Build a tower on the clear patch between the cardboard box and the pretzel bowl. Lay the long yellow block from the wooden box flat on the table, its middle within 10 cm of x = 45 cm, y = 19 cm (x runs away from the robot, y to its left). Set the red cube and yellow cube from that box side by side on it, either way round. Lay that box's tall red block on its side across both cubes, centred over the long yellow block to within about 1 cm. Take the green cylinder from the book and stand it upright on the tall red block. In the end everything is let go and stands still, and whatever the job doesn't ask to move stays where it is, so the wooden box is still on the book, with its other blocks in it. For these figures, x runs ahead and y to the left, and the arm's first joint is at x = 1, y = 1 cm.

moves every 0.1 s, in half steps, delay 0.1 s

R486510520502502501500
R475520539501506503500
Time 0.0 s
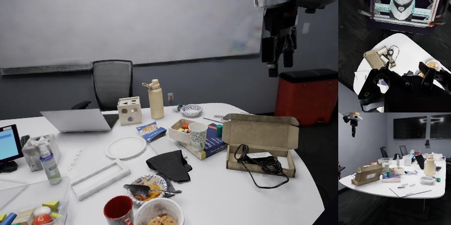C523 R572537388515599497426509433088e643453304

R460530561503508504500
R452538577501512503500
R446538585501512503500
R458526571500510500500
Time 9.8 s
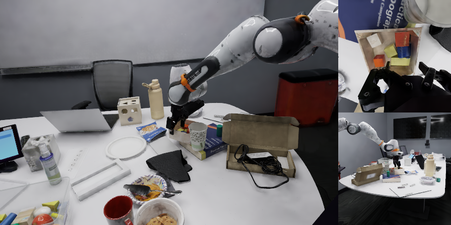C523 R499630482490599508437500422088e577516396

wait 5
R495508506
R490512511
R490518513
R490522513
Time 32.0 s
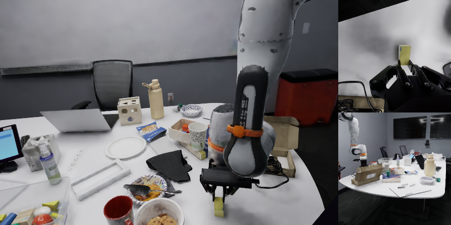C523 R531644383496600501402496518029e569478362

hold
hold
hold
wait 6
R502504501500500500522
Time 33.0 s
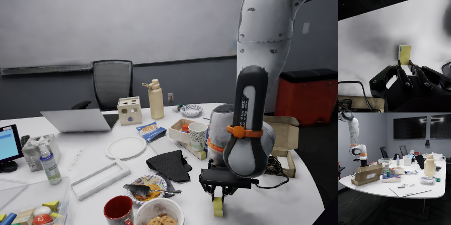C523 R530644383496600501402496517029e568479362

R500506500500500500522
R500506500500500500522
R500502500500500500513
R500482500
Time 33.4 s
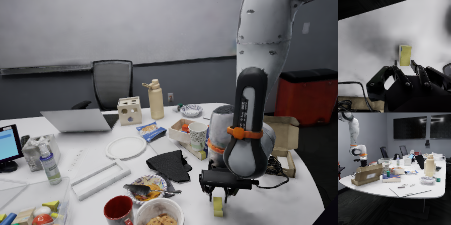C523 R531645383496600501402496517049e568479362

R497462501
R496434509502502501500
R498408514502504501500
R500386542501508498500
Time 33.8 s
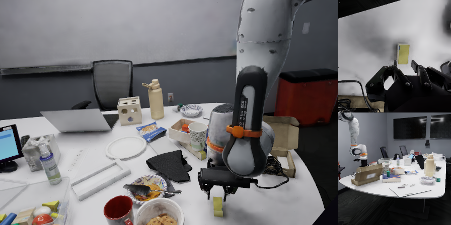C523 R529643385494600502402494517050e569477362

R502374565501512498500
R503384577499514497500
R501402578498512499500
R500422575498512499500
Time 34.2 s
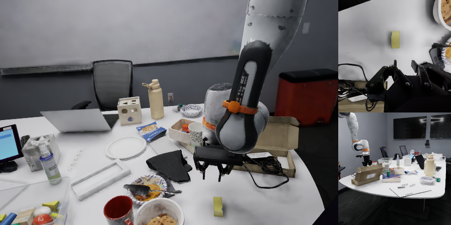C523 R527627398494600505403493522050e577469359

R502448552496508498500
R502456552496506498489
R498456556496506498489
R494450568496508498492
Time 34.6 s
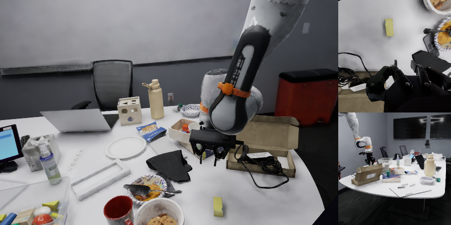C523 R526621407493600507404491526043e580466360

R497456554496506498500
R495454557496506498500
R496452560496506498500
R493450570496508498500
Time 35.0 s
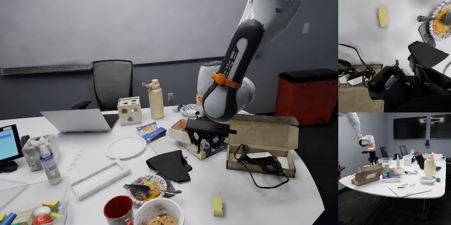C523 R524617417493599508405491529040e582466361

R497456554495506497500
R495460557495506497500
R492462563496506498500
R489462574496508498500
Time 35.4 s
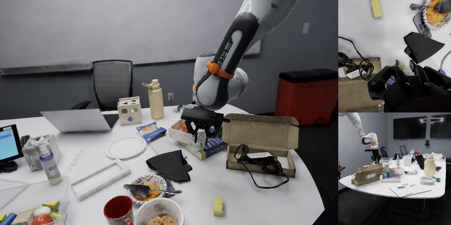C523 R522611428493599509406490533040e583466363

R492472558496506498500
R492476563496506498500
R490480568496506498500
R486480580496508498500
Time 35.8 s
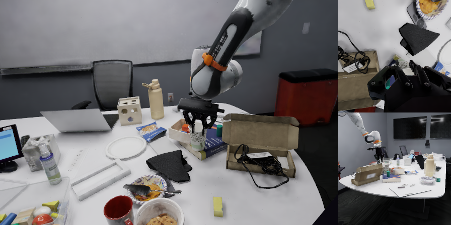C523 R521607438493599511408489536040e583467365

R490484564495506497500
R488488567494506499500
R485492573496506500500
R483492583496508500500
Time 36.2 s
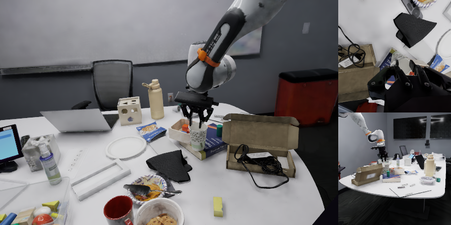C523 R519604449493599512409489540040e582470369

R485494564496506500500
R483498567494508499500
R479500572493508501500
R478498583495510502500
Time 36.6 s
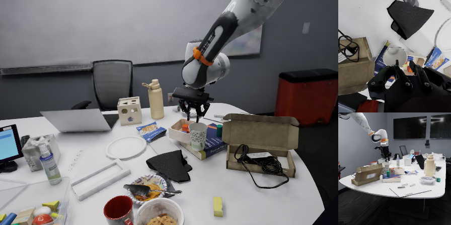C523 R518603461494599514410488542040e580475373

R480500566495508502500
R479500567495508502500
R476500573494510504500
R474498583494512504500
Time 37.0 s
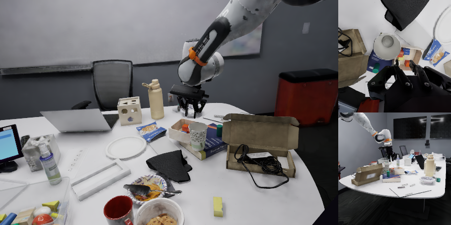C523 R516603472494599515411488544040e578481378

R477498567494510504500
R476512568493512506500
R474522569493512506500
R471530579493514506500
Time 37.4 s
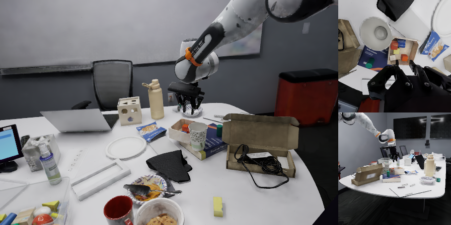C523 R515604484495598517412487547040e577489384

R475524561493512506500
R475542552493514506500
R474558541495514506500
R474566536495514506500
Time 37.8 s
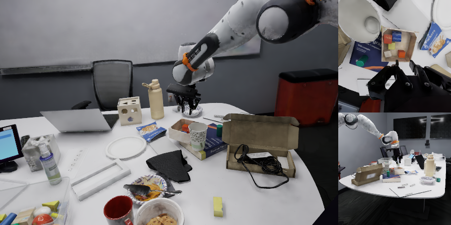C523 R513609493495598517414487549040e575500389

R476552526495512506500
R482546518493512506500
R486538511493510506500
R488530506493510506500
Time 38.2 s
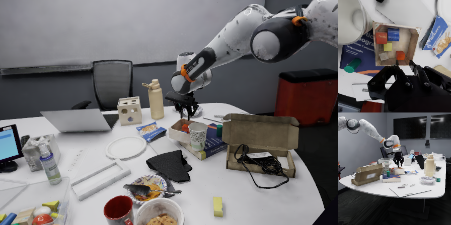C523 R511619497495598518415487551040e574511392

R490518502493508506500
R493514501492508507500
R493510501492508507500
R493510501492508507500
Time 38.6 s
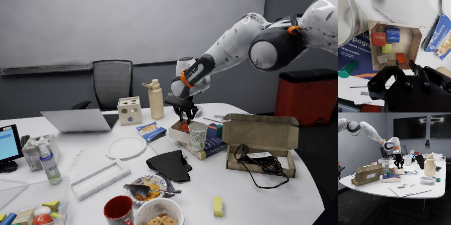C523 R511624497496598518415487552040e574516393

R494512499493508506500
R494510499493508506500
R496504494493508506500
R500498491492508507500
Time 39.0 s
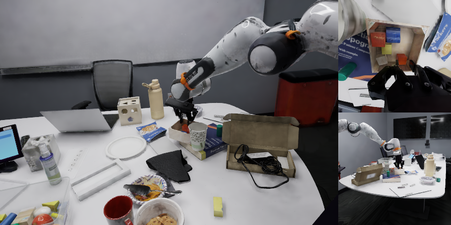C523 R511627497496598518415487552040e574518393

R500494491492508507500
R500490491494508508500
R500490491494508508500
R498490490494508508500
R498490490495508506500
R497490492495508506500
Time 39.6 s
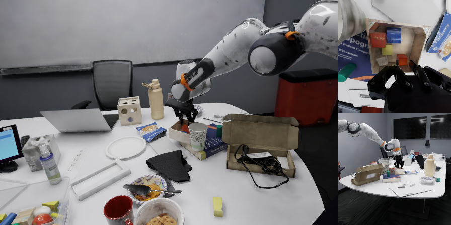C523 R511628497495598518416487552040e574519393

R499490493495506506500
R501490494496504505500
R501490494
R499494493
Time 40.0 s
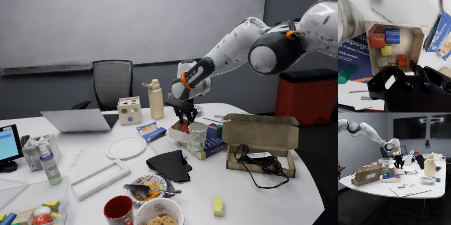C523 R511627497494598516417486555040e574518394

R497496492
R498500495
hold
hold
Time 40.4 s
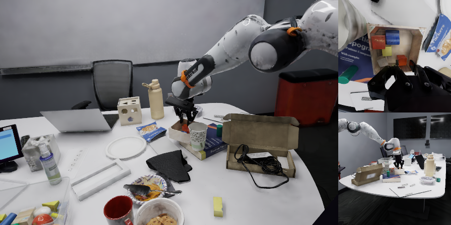C523 R510626496493599515418486555040e574517393

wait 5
R497506505
R493510510
R493514510
R493520510
R495524511
R495526511
R495526511
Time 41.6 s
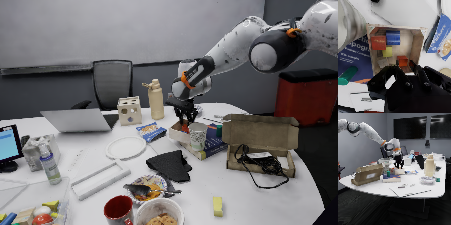C523 R511628496493599515418486555040e574517394

R495526511
R497522507
R498518504
R497514505
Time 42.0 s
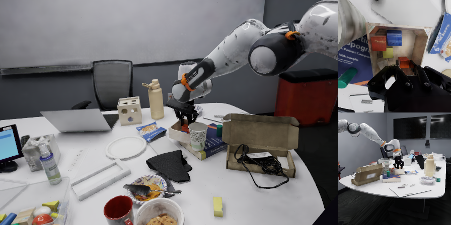C523 R511630496493599514418486555040e574519394

R497510507
R497510507
R497510507
R497510507
R497510507
R497510507
R497508507
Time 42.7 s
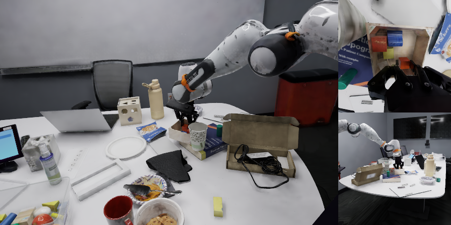C523 R511631495493599514418486555040e574520394

R495504506
R497500507
R497498505
hold
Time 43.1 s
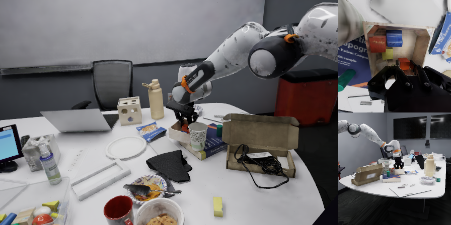C523 R510632496493599515418486555040e574521394

hold
hold
hold
hold
R502500496499500497461
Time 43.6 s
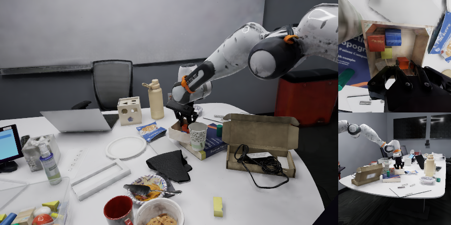C523 R510632497493599516418485555040e574521394

R502500496499500497461
R502500496499500497464
R502500496499500497468
R502500496499500497468
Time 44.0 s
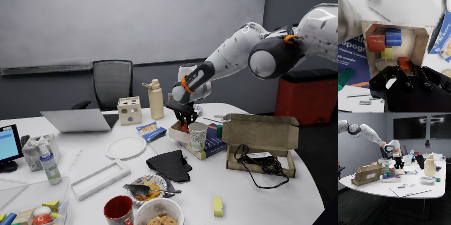C523 R510632497493599516418485555032e574521394

R502500496499500497468
hold
hold
hold
hold
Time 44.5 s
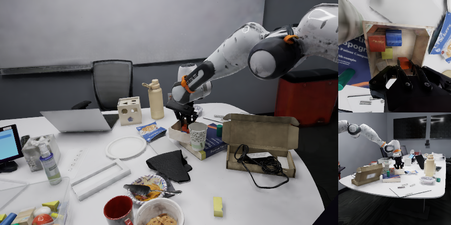C523 R510632496493599515417486555032e574521394

R504484495
R509470491
R509458491
R511448492
R511446492
R511446490
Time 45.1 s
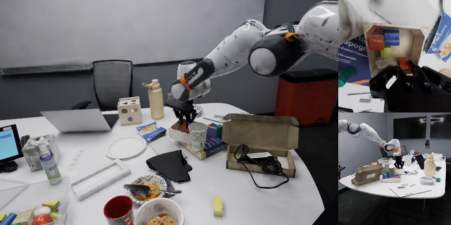C523 R509628497493598516417485554032e574519394

R511442490
R511438492
R511406490498498499490
R512378488496496498490
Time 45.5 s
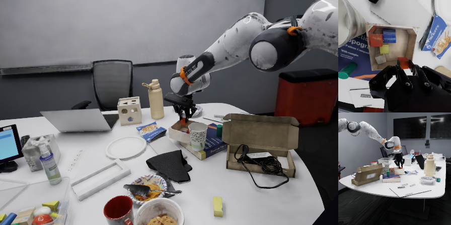C523 R509621498493598516417485554032e575515393

R517356468496492498490
R523346447497490496490
R529382416495488496490
R535420390495488496490
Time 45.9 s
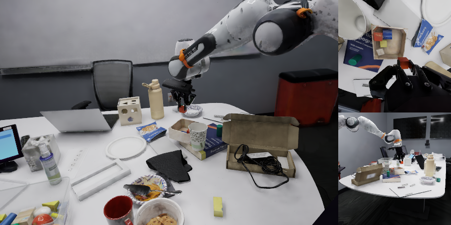C523 R508602498492598517416484551032e576504391

R540454375495490497490
R537478398496492498490
R539488399500492500490
R539490399502492501490
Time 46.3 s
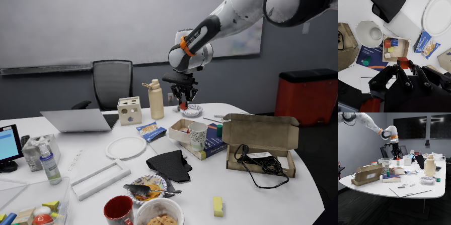C523 R510595485493599513413488548032e577489384

R540490388502490501490
R534488405502492501490
R533484403502492501490
R533484398504492502490
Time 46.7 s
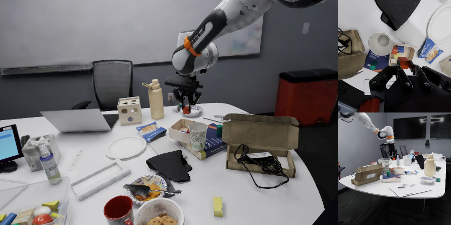C523 R512596473494599513412489545032e579480378

R535484390503490504490
R530486408503492504490
R532484405503492504490
R534484401503492504490
